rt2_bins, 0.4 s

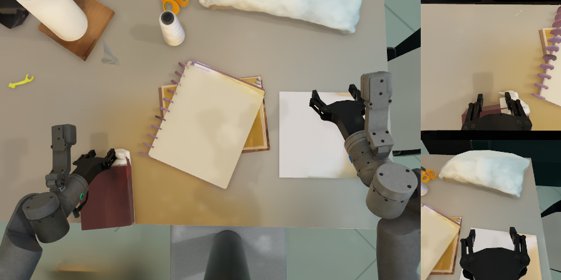R 460 -229 157, 78 12 -62, 14 -99 -1, 72. L 339 315 34, 52 -7 -85, 6 -99 12, 47. Camera 295 -4 861, 9 5 -99, 0 -100 -5

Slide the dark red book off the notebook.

0 128 128 128 128 128 128 0 111 126 128 130 127 128 92
